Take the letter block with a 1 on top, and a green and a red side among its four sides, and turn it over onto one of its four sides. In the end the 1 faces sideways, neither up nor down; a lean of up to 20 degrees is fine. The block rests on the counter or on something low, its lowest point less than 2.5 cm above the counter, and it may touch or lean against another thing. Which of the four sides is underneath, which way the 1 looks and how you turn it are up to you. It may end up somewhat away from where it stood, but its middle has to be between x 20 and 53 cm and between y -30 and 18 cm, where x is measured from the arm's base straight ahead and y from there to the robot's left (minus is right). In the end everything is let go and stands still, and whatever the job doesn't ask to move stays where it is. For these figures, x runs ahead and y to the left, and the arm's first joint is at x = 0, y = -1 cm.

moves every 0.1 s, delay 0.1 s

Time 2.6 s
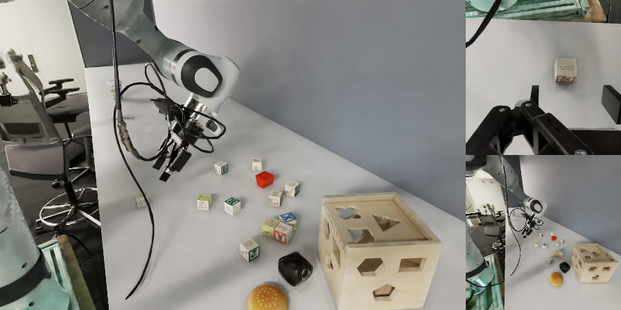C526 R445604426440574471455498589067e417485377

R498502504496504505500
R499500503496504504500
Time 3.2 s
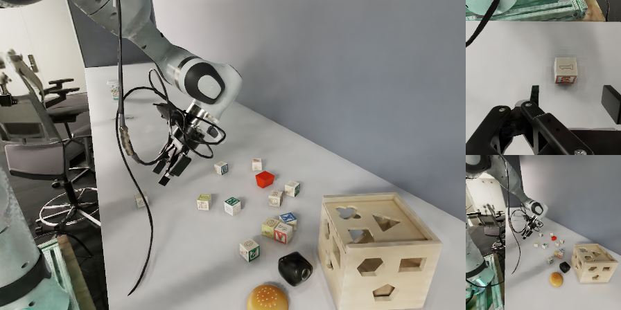C526 R445606426438572471457499590067e419486379

R501493503498502502500
R501495503499502502500
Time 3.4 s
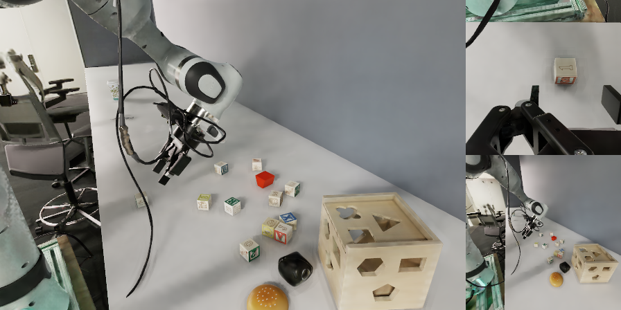C526 R445605426437572470457500590067e419486379

R500497502
hold
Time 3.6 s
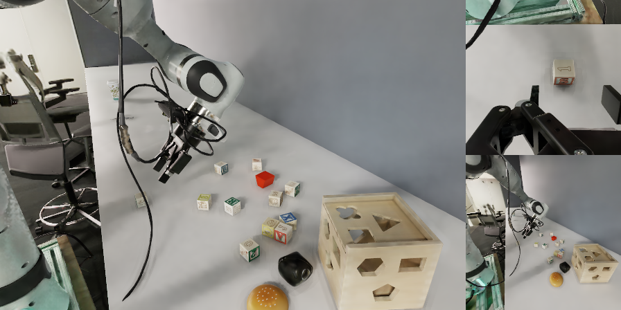C526 R445605427436571471458500591067e420486379

hold
hold
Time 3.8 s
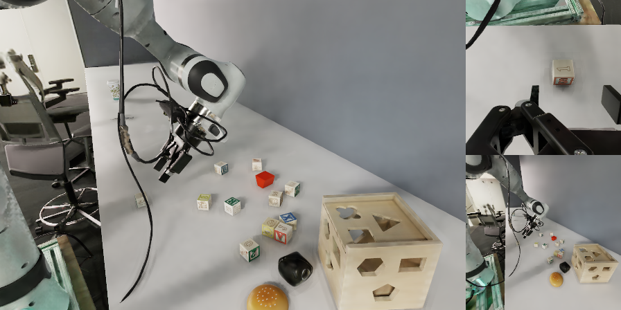C526 R445605427435571471459500591067e420487379

hold
hold
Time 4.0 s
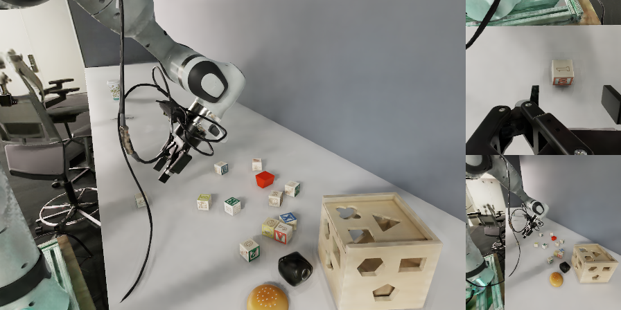C526 R445605427435571471459500591067e420487379

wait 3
R495506498
R490513496
R482522493500499500500
